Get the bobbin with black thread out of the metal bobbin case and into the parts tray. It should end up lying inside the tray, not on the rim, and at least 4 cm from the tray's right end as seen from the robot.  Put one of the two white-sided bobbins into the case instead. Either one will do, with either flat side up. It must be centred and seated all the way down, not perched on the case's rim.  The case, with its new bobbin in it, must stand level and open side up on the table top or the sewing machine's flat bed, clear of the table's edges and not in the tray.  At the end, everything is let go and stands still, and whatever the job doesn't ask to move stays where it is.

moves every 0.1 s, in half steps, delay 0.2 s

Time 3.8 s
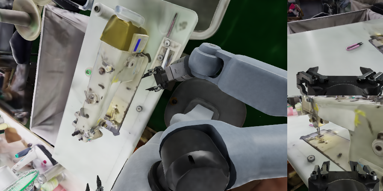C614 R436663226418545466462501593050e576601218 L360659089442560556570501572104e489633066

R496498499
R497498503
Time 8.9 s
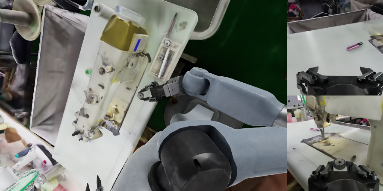C614 R428676218410536474473502596031e572611209 L360659089442560556570501572104e489633066

R539498565503518497490e511470490
R511500513
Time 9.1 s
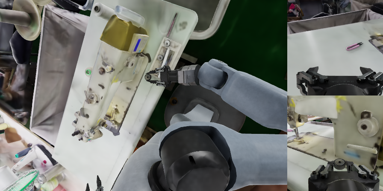C614 R437674238407537493493501600031e576603206 L360659089442560556570501572104e489633066

hold
hold
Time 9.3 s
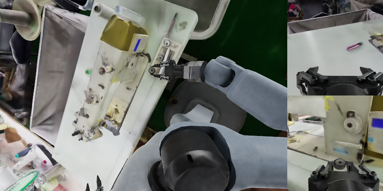C614 R440674243407537498498500600031e577600205 L360659089442560556570501572104e489633066

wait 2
R500506500487506500490
R499512498477510499490
R499516496478508499490
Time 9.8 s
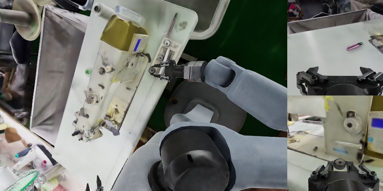C614 R440674243407537498499502600031e577600205 L360659089442560556570501572104e489633066

R497512499481508500490
R497512499478508499490e499504511
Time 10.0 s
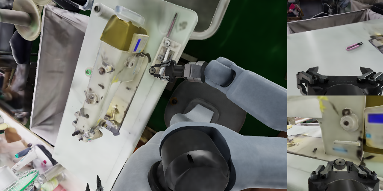C614 R440675243407537498502510599031e577601205 L360659089442560556570501572104e489633066

R499512496480508498490e500502513
R499510498487504498490
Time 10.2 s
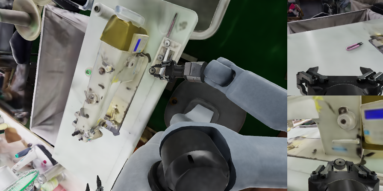C614 R440676243407537499505517598031e576601205 L360659089442560556570501572104e489633066

R499508498451518500490
R499504498415534499490
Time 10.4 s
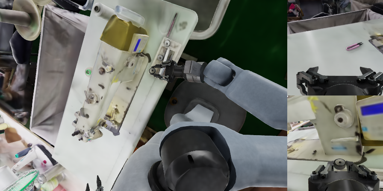C614 R440677242407537499508524597031e576601206 L360659089442560556570501572104e489633066

R500502500404538499490
R498500501406538498490e495508485
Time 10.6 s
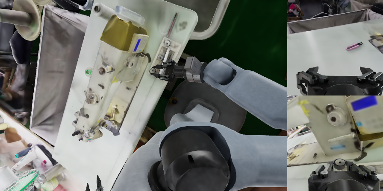C614 R440677242407537498517545588031e576602205 L360659089442560556570501572104e489633066

R497498503406538498490e497506492
R497500497404538499490
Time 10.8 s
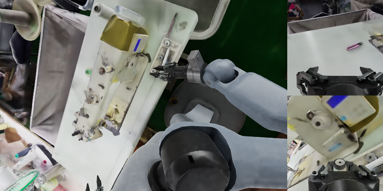C614 R440678242407537498528573563031e575603203 L360659089442560556570501572104e489633066

R497498499404538499490
R496496499405538500490e501498510
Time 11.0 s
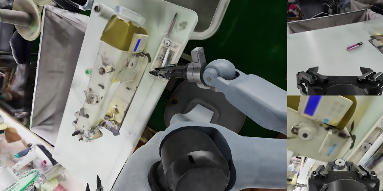C614 R440678243407538499536589529031e575604201 L360659089442560556570501572104e489633066

R496496501407538500490e513482544
R502506493404536497490
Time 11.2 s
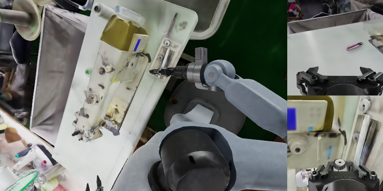C614 R440677243407537499537592490031e574605199 L360659089442560556570501572104e489633066

R501504491432524498490
R500500494464512500490e510480543
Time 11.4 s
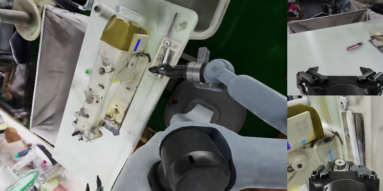C614 R440677244407537500533583455031e575604202 L360659089442560556570501572104e489633066

R499500498480506498490e509480545
R501502496487504498490
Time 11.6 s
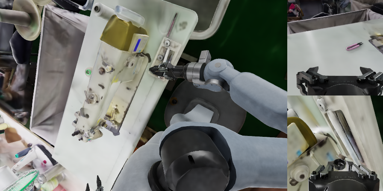C614 R440677243407537499529571436031e576602205 L360659089442560556570501572104e489633066

R498500494538484500490
R501500496585464503490
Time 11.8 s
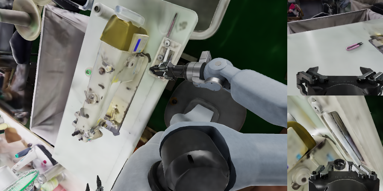C614 R440678243407538499528567431031e577601208 L360659089442560556570501572104e489633066

R496494499603458505490e503492522
R497496503604458503490e505486540
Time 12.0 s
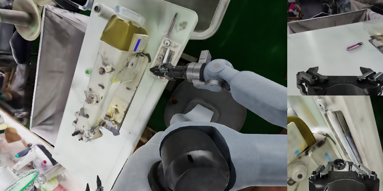C614 R440678243408538499534579448031e577601208 L360659089442560556570501572104e489633066

R500500494604454501490
R501498496602456501490
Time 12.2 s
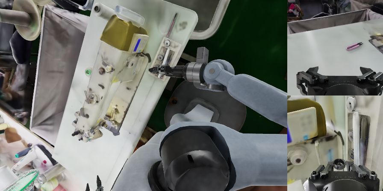C614 R440678243407538500537592487031e577600209 L360659089442560556570501572104e489633066

R499498496602458503490
R501500496600458502490
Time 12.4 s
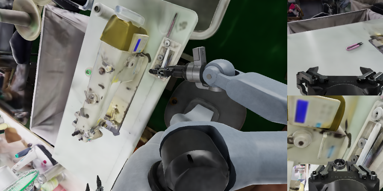C614 R440678243407538499536589529031e577599213 L360659089442560556570501572104e489633066

R500494494572468501490
R501486497542480500490
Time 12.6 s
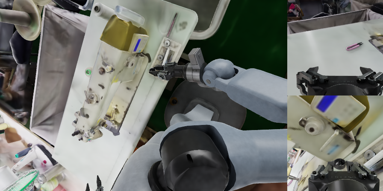C614 R440677243407537499528570565031e578598215 L360659089442560556570501572104e489633066

R499480498534486501490
R498478501536486500490
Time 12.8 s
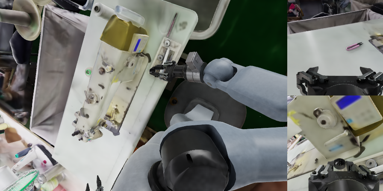C614 R440677243407537498520554582031e578596218 L360659089442560556570501572104e489633066

R499486498522492501490
R499492498506496500490
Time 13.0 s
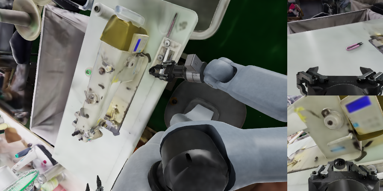C614 R440675243407538498516543589031e578595218 L360659089442560556570501572104e489633066

hold
hold
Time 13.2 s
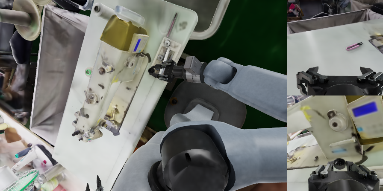C614 R440673243407537499514537592031e579594219 L360659089442560556570501572104e489633066

hold
hold
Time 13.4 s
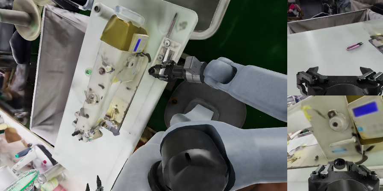C614 R440673242407538498513537592031e579593219 L360659089442560556570501572104e489633066

R501504510503498501490e498506501
R509510539510494505490e495516504
R524518583521488506490e490530508
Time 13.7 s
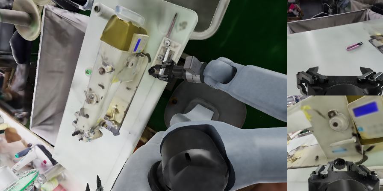C614 R440673242407537498513537592031e579594219 L360659089442560556570501572104e489633066

R542526619531484504490e486538513
R559526645535482503490e480546517
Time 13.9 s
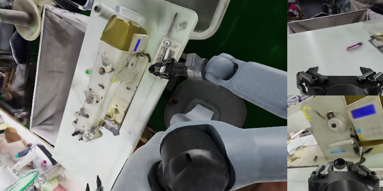C614 R441674247407535496509534594031e578595219 L360659089442560556570501572104e489633066

R577524651534484499490e477548518
R587518650531486498490e477546518
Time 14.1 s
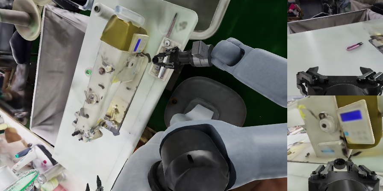C614 R445675258406534493501523597031e576599221 L360659089442560556570501572104e489633066

R586512629527490497490e477542518
R573508602520494495490e482532515
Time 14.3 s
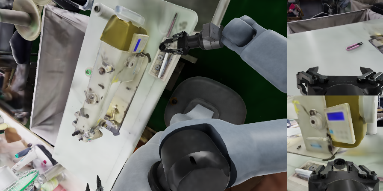C614 R453677272407534490494512599031e574604222 L360659089442560556570501572104e489633066

R548506562511498496490e488520508
R520502529e493510504
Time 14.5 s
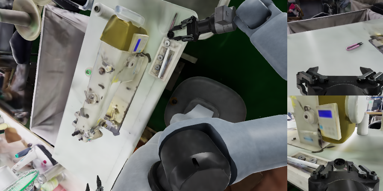C614 R461678283407536489490503599031e572607224 L360659089442560556570501572104e489633066

R506502506
hold
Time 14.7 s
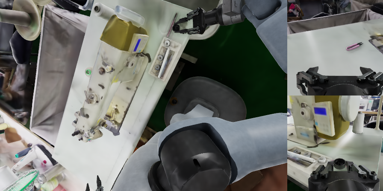C614 R465678288408538490489500599031e571609225 L360659089442560556570501572104e489633066

hold
hold
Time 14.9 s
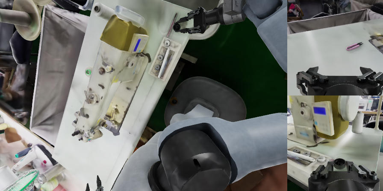C614 R465678289408538490489500599031e571609225 L360659089442560556570501572104e489633066

R501510502
R501518502
R500522500
R500520500
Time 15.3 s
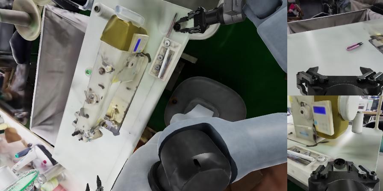C614 R466679289408538491490499599031e571610225 L360659089442560556570501572104e489633066

R500514500
R500510500
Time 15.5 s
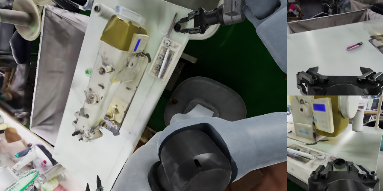C614 R466681289408538490490499599031e570610225 L360659089442560556570501572104e489633066

R500508500
R500508500
